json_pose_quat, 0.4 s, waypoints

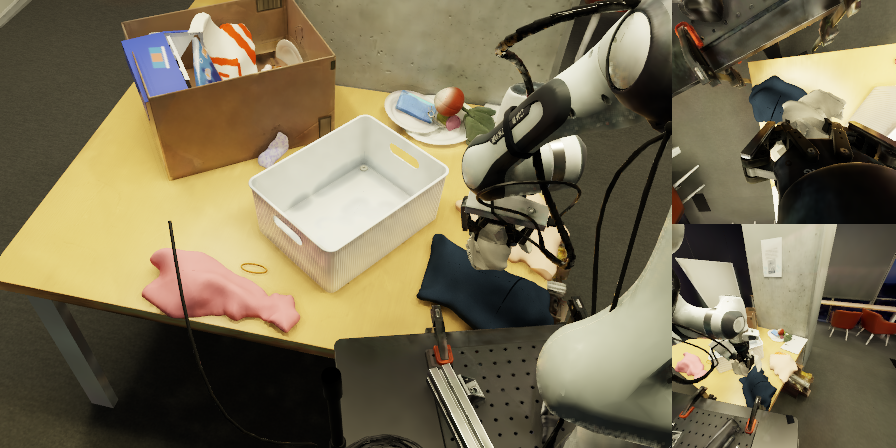R 489 19 225, -8 3 -100, 36 93 0, 56. Camera -291 347 1153, 67 -3 -74, -4 -100 0
{"arm": {"position": [0.489, 0.019, 0.225], "rotation": [0.043, -0.182, -0.982, -0.006], "gripper": 0.056}}

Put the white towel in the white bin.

{"arm": {"position": [0.508, 0.038, 0.267], "rotation": [0.049, -0.230, -0.972, -0.002], "gripper": 0.017}}
